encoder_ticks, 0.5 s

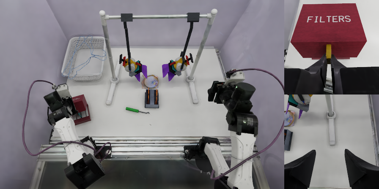R joints -8 39 62 -48 -8 -4, 223 -312 296, 91 1 -42, 1 -100 0, 57. L joints 33 47 41 -42 10 11, 202 412 140, 65 22 -73, 32 -95 0, 8. Camera -177 35 956, 50 0 -87, 0 -100 0
1953,2486,2748,1507,1957,2008,57,2428,2581,2518,1570,2162,2176,8

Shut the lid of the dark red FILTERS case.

1953,2487,2748,1507,1957,2008,56,2489,2524,2422,1562,2207,2247,7
